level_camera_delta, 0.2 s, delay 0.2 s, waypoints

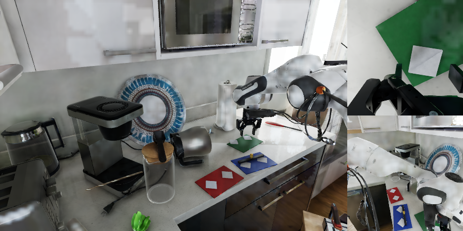R 418 549 1012, 1 100 0, -99 1 -10, 69. Camera 576, -1 38 92, 100 3 0

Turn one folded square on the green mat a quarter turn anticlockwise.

R503513486499517500501
